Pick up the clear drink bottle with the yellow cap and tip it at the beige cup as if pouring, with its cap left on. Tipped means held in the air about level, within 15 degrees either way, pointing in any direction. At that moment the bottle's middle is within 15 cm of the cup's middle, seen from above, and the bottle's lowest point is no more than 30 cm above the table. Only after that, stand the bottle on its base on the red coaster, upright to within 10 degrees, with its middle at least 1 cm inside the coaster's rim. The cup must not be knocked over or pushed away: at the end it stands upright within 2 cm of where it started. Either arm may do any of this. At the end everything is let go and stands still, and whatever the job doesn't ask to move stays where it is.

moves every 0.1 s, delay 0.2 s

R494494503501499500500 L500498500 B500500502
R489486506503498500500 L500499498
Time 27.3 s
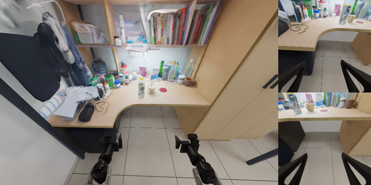C538 R570658327499535594600502500089e565649168 L452655328502532595600496500090e457650169 E500538

R480475513505496500500 L499496498
R474468518507495500500 L499494498e491500499
R465460525509494500500e508510526 L500492499e490500500
R461459528510493500500e509512532 L499490499
R459461532510492500500 L500489499
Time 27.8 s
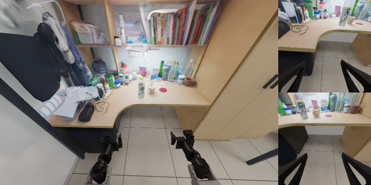C538 R560650332493529596600503506089e564651173 L452652328501532595600495500090e457650169 E500538

R459465534509492500500 L500489498
R456474538507492500500 L499490498
R454479541507491501500 L499490499
R457485545506492501500 L500490499
R458489548505493501500 L500490499e493500502
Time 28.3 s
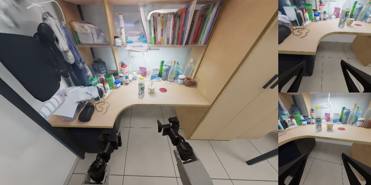C538 R536635348478516596597501522089e565657193 L452646328502532595600496500090e455650170 E500538

R461490552505495501500 L499490499e492500501
R463490555504496501500e490499562 L499489499
R472491552503497501500e494496558 L499490499
R477491549502498501500e494494553 L500492499
R488494538 L500496498
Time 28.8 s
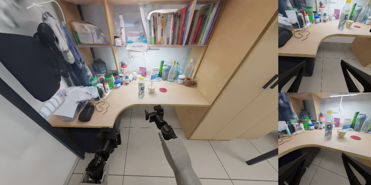C538 R515632371466509594594500534089e560658218 L452641328501532595600496500090e453651171 E500538

R493494526 L499497498
R496497512
R498498503e502499504
Re504500501 L500502499
L499502499
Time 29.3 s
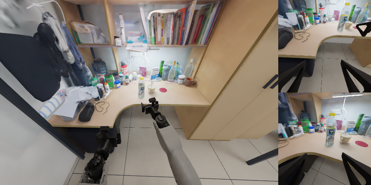C538 R510630385466507594594499535089e559656234 L452638328502532595600496500090e453651172 E500538

R503499501 L500502499
R503499501
hold
hold
hold
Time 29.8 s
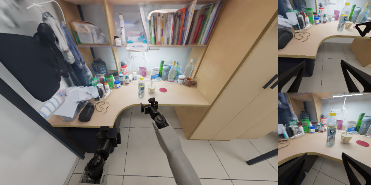C538 R509630384465507593594500535089e559656234 L452638328502532595600496500090e453651172 E500538

B505500500
B510500500
B515500500
B518500500
B520500500
B520500500
B520500500
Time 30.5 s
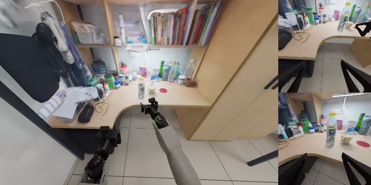C538 R512629386466507594594500534089e561655235 L455637329502532595600496499090e455650173 E500538

B520500500
B520500500
B520500500
B520500500
B520500500
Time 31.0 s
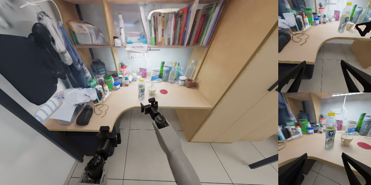C538 R514630384465507594594500535089e563656233 L457638328502532595600496500090e458651171 E500538

B519500500
B519500500
B519500500
B520500500
B520500500
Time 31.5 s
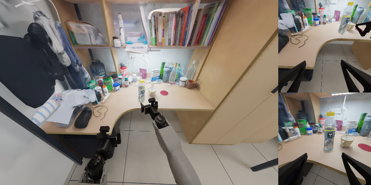C537 R512627384465507594594500535089e562654234 L456635328502532595600496500090e456648172 E500538

B520500500
B520500500
B520500500
B520500500
B520500500
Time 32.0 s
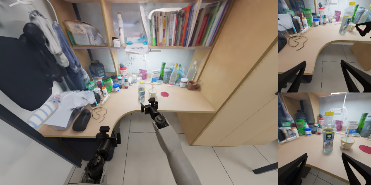C538 R512628384466507594594500534089e561655233 L455636328502532595600496499090e456649171 E500538

B515500500
B510500500
hold
hold
hold
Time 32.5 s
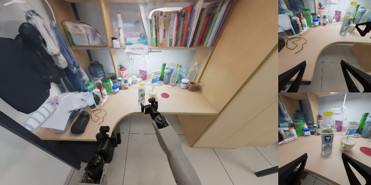C538 R515629383466507594594500535089e565655232 L458637326502532595600496500090e459650170 E500538

hold
R499501508
R498501517
R495501535
R494498547e499487545
R489496554e497482552
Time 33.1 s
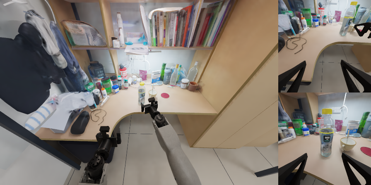C538 R516631387466508594594499534089e564654236 L458637326502532595600496500090e459650170 E500538

R486493555
R487495547
R485495537
R487496526e499485528
R490496519e504488522
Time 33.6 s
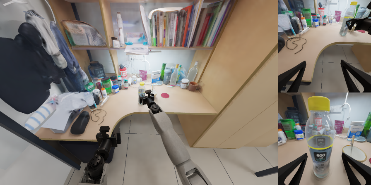C538 R512631411467508594594499534089e562646257 L458637326502532595600496500090e459650170 E500538

R494500513
R503499511
R502500506500500499495
R500500502500500499495
R500500500501500500490
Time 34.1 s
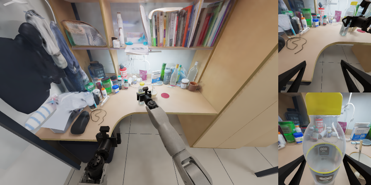C538 R506629418466507594594500535088e560642265 L458637326502532595600496500090e459650170 E500538

R500500500500500500490
R500501500500500500490
R500501500500500500490
R500501500500500500490
R500501500500500500490
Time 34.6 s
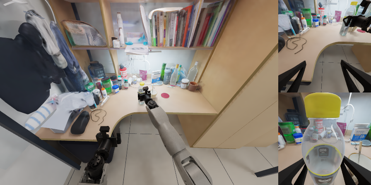C538 R507629418466506594594500534070e560641265 L458637326502532595600496500090e459650170 E500538

R500501500500500500495
R500501500500500500495
R500501500500500500495
R500501500500500500505
hold
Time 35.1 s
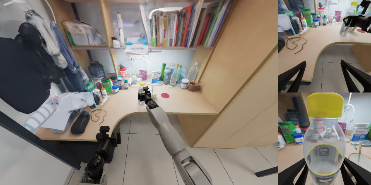C538 R507629418466506594594500534068e560641265 L458637326502532595600496500090e459650170 E500538

hold
R500492500
R501484500
R503469501500500499500
R506452503501501499500
R519437508504503496500e519489519
R529432511506504492500e527486524
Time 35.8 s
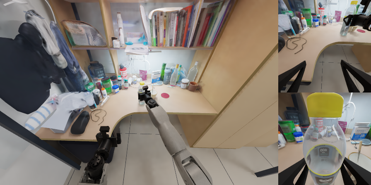C538 R507626418466511593594499535068e561641266 L458637326502532595600496500090e459650170 E500538

R543447514508505485500
R551463516508506480500
R550479515507506477500
R548485514507506477500
R545488513507505476500
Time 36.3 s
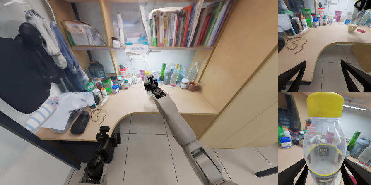C538 R524604424475508597593475526068e575635275 L458637326502532595600496500090e459650170 E500538

R544491513506504475500
R543495513505504474500
R542496513505505474500
R538499511504504474500
R533501510504503474500
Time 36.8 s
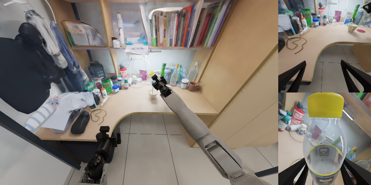C538 R543603430486508599575435516068e594627280 L458637326502532595600496500090e459650170 E500538

R530500509504502473500
R526499508503502472500
R523498507503501472500
R519496507504500473500
R516496505503500476500e515484505
